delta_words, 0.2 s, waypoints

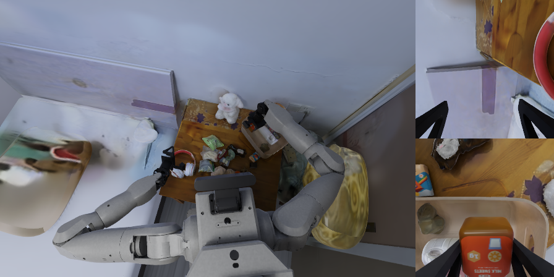R 274 1215 588, -14 99 -9, -52 0 85, 51. L -229 1193 404, 22 43 88, -9 90 -42, 79. Camera 1375, -1 92 38, 100 2 0

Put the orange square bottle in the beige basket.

R up 3 away 8 tipaway 0 close 5 L right 0 tipaway 0 open 1
